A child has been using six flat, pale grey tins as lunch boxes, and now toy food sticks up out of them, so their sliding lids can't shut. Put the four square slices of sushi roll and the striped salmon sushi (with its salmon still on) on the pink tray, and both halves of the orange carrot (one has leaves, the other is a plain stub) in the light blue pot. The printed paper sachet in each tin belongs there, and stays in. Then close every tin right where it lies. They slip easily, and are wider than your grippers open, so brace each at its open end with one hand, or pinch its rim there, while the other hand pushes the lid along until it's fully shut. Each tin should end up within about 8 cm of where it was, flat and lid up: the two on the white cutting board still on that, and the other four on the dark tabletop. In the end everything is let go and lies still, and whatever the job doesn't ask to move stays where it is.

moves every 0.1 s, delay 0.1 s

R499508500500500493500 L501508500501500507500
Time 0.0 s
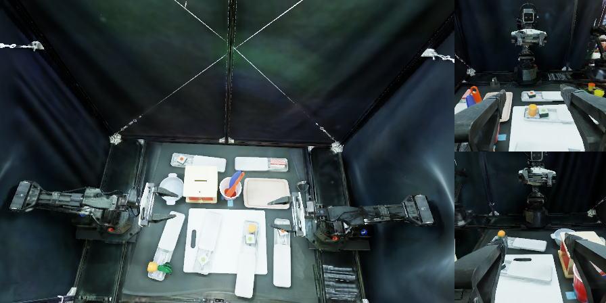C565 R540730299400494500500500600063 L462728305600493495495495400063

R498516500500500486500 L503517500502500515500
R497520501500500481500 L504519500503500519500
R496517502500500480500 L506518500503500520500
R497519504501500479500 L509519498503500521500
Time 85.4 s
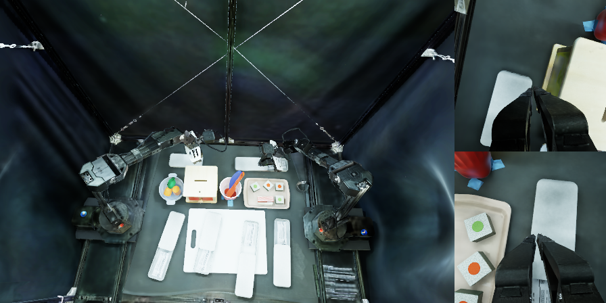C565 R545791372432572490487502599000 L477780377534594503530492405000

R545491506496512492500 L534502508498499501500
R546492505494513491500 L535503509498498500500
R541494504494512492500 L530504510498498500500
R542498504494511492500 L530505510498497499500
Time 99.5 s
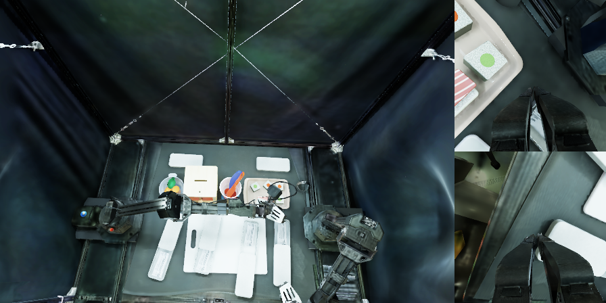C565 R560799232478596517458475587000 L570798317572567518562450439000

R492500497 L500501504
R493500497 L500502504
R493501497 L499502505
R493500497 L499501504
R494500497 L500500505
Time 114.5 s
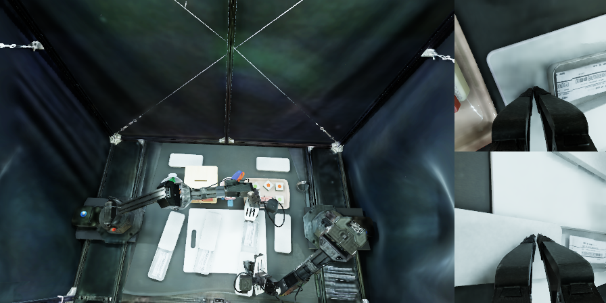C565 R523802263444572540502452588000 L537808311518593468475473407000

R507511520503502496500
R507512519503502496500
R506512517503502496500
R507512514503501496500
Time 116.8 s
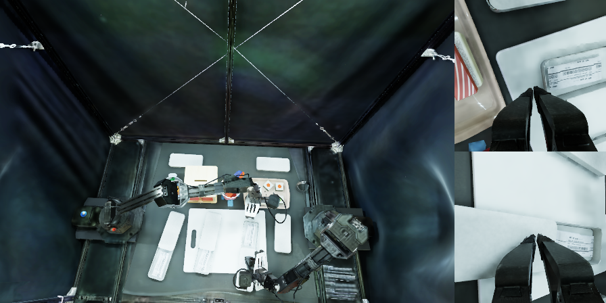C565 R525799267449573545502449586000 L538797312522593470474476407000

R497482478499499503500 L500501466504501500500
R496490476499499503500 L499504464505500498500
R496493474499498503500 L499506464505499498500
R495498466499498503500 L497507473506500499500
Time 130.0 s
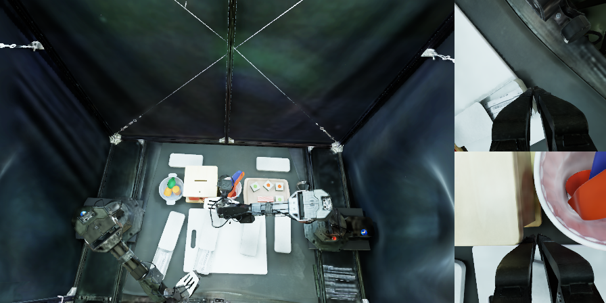C565 R493797328479588542597525495000 L478798244549586512439544434000

R498500497 L501501503
hold
hold
hold
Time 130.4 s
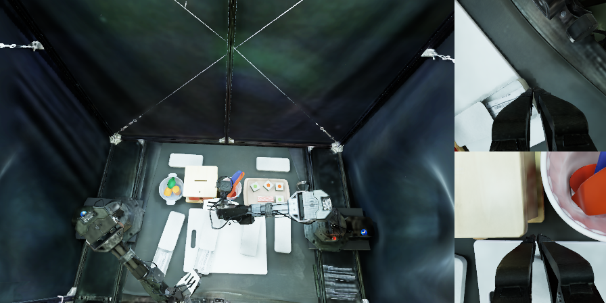C565 R492797327478588542597526497000 L479798244549586513439544434000

hold
R501506498 L500506502
R501512496 L499513506
R501517496 L499518506
R504521497 L499520504
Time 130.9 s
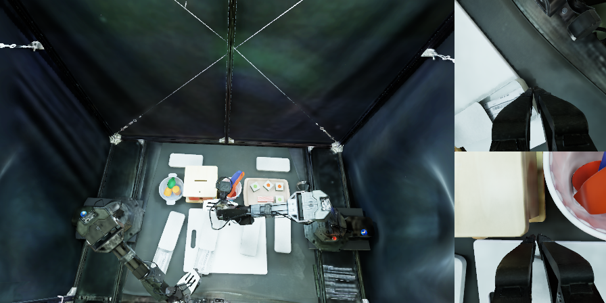C565 R492799326478588542596526497000 L479801246549586513440544434000

R505520499 L499519502
R505517499 L499516501
R504512497499500499500 L500509500
R503507494 L499504501
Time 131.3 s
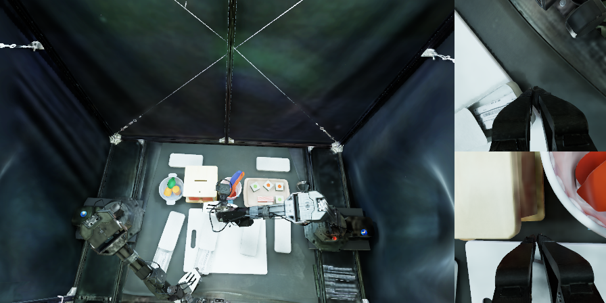C565 R491804325477588542596526497000 L479807246549586513439544434000

R503505488497497499500
R502504482495495499500
R500503471493492499500
R499502462491490499500
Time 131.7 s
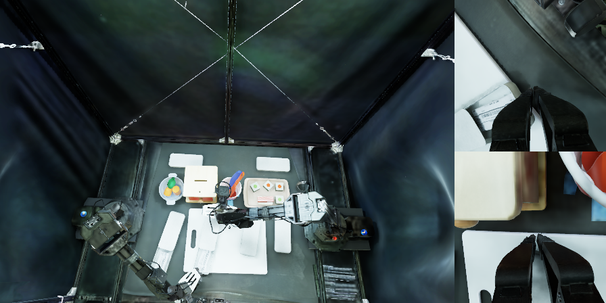C565 R491805321476589538597526500000 L479807246549586513439544434000

R499500470493492500500
R497499467492492500500
R496497465491491500500
R496497469493493500500
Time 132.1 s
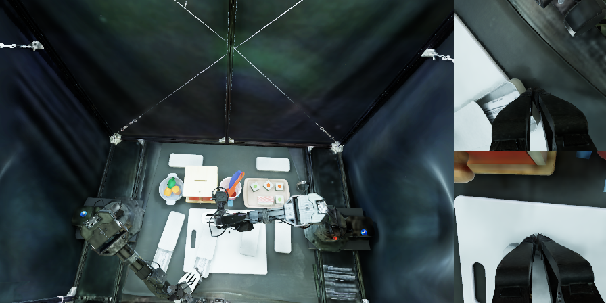C565 R490807311474593527597524509000 L479807246549586513439544434000

R495496470493493501500
R495497472494493501500
R496498476494494500500
R496498478495495500500
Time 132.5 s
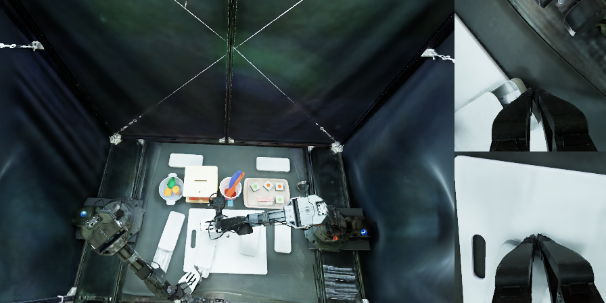C565 R488807302473595518596525515000 L479807246549586513439544434000

R497499482496497500500
R498499487497498500500
R499499489498498500500
R499500488498497500500
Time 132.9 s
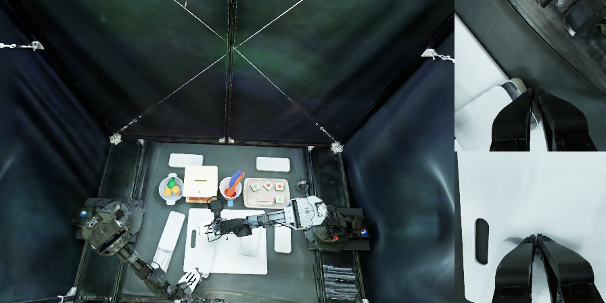C565 R487806298472595513595525518000 L479807246549586513439544434000

R499500487497497500500
R498499486497497500500
R498500487497498500500
R499500490
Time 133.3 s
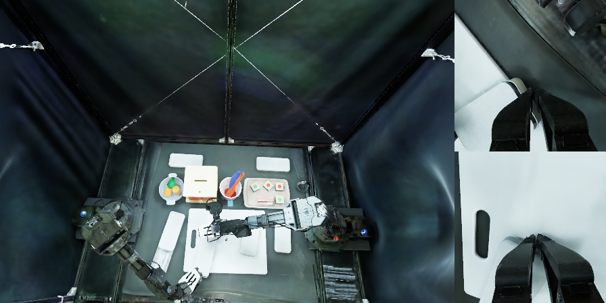C565 R487806295472596510595525521000 L479807246549586513439544434000

R500500493
R500500493
R500500494
R500501495
R499499494
R500500495
R500500495
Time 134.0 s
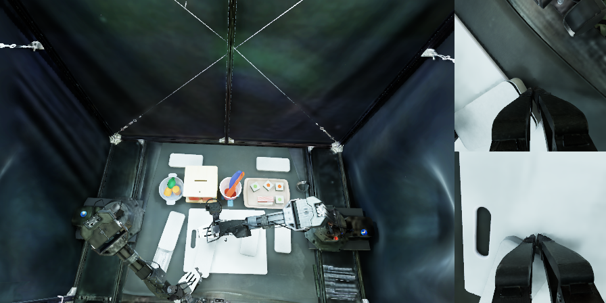C565 R487806295472596509595525520000 L479808246549586513439544434000

R500501495
R502496507 L499496492
R503491520 L497492483
R503477519 L498479484
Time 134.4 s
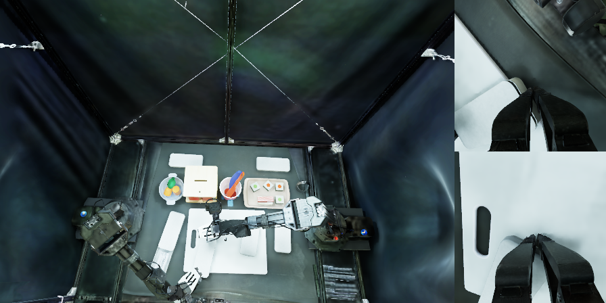C565 R487806295472596508594525522000 L478807246548587514440544433000

R502463518 L498468486
R490462523504503504500 L486466488498504499500
R476468527508504507500 L474470489498504499500
R477477527508504507500 L472481490498505500500
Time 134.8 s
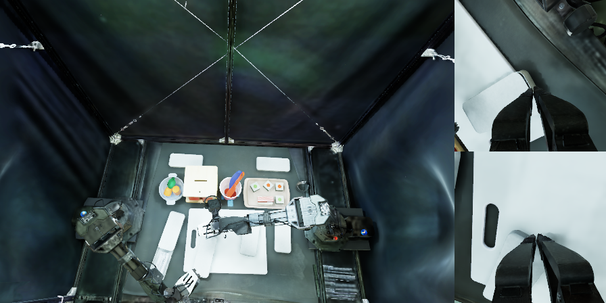C565 R485799297471595509594526523000 L476798245548587514440544433000

R475486530509505506500 L466492491499505500500
R472494533510506506500 L462498492499505500500
R469496536510506507500 L458501492500505500500
R467496538511506507500 L457501490500506500500
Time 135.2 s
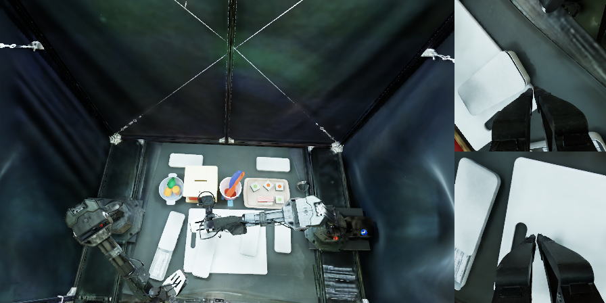C565 R476794302464591519592531523000 L464795244548587512438544435000

R465495539511507508500 L457501489500506500500
R467496539511507508500 L458502490500505500500
R468496541512507508500 L458502489500505500500
R470495542511507508500 L459502490500505500500
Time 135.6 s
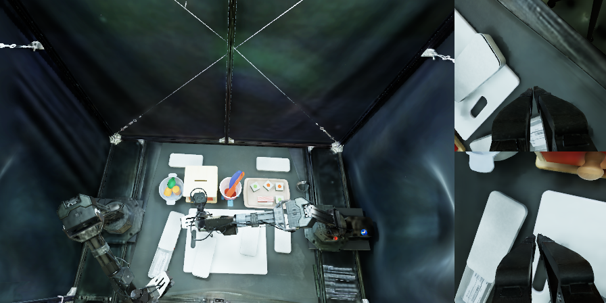C565 R464794310458585531590537522000 L450795243549587509435543437000

R474495541510507507500 L463501490500505500500
R481493537508506506500 L471502492501505500500
R486497533507505505500 L477505494501504500500
R489500529506505504500 L481508494
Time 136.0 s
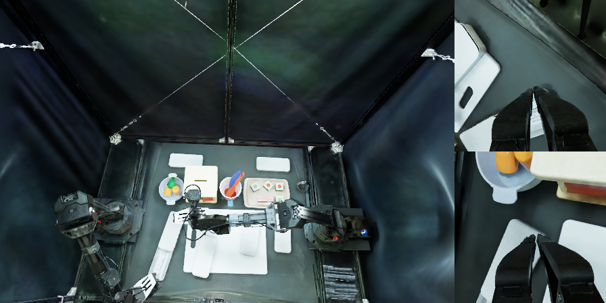C565 R455794317454579541589541522000 L439795241549587507433543440000

R491501528505505504500 L483509494
R493500527504504503500 L485509494
R494498526504504503500 L487508495501503500500
R495497525504504503500 L488509496501503500500
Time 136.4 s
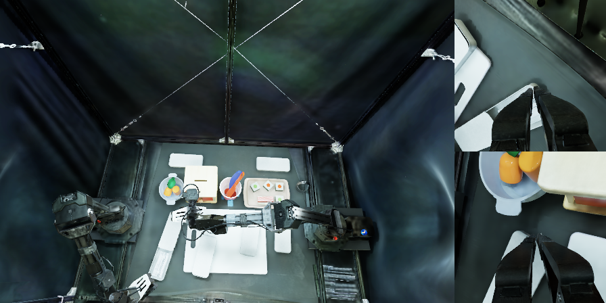C565 R452797321452575545588542522000 L434797240550586507433543440000

R495497525504504503500 L489510496501503500500
R495497524503504503500 L489510496501503500500
R496496524503504503500 L489510496502503501500
R498494522503504502500 L492508496502503501500
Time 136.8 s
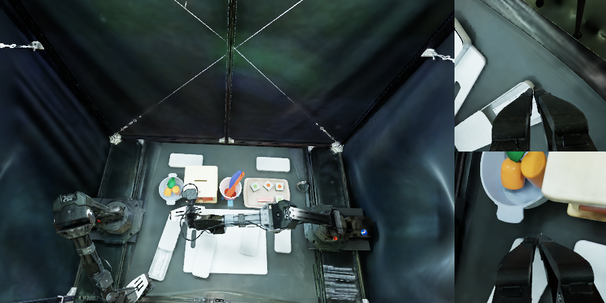C565 R450799322451574547587544522000 L432798240550586506432543440000

R499494520502503501500 L494507498
R500493518502503501500 L495506497
R501493519502503501500 L496506498
R502494518502502501500 L495506498
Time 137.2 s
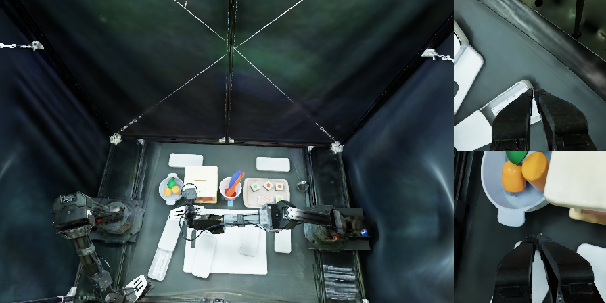C565 R449799323451573548587544522000 L431799240550586506432544441000

R502493519501503501500 L496504498
R502494515 L498502498
R501494510 L499501499
R500494503
